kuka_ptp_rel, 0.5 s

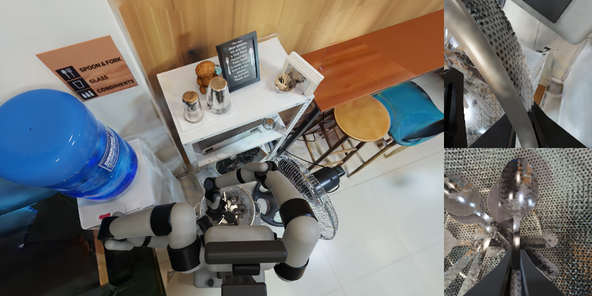R joints -52 -11 -112 -70 -43 -51 -57, 138 42 -520, -26 -32 -91, -79 61 0, 8. L joints -26 68 -114 -120 -83 39 -23, 104 121 -518, 32 -26 -91, -44 81 -38, 12. Camera 36 56 680, 36 -2 -93, -3 -100 1

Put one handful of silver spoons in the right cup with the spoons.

R: PTP_REL {A1 -5.13, A2 2.82, A3 1.21, A4 -5.45, A5 4.84, A6 2.05, A7 -2.00}
R: GRIP(0.0)
L: PTP_REL {A1 -0.18, A2 -0.09, A3 0.15, A4 -0.16, A5 0.19, A6 -0.29, A7 -0.22}
L: GRIP(0.0)
